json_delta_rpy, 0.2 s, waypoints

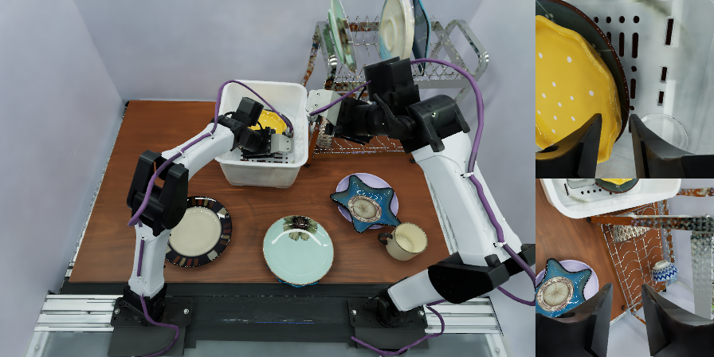R 349 -159 361, 61 38 -70, 79 -20 58, 30. L 468 38 99, 35 -47 -81, -92 0 -40, 30. Camera -114 27 875, 52 -2 -85, 0 -100 2

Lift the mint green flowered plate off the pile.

{"right": {"position": {"x": -0.1, "y": 0.0, "z": 0.0}, "rotation": {"roll": -0.1, "pitch": 0.0, "yaw": 0.1}}, "left": {"position": {"x": 0.2, "y": -2.2, "z": 2.0}, "rotation": {"roll": -0.6, "pitch": -0.3, "yaw": -0.4}}}
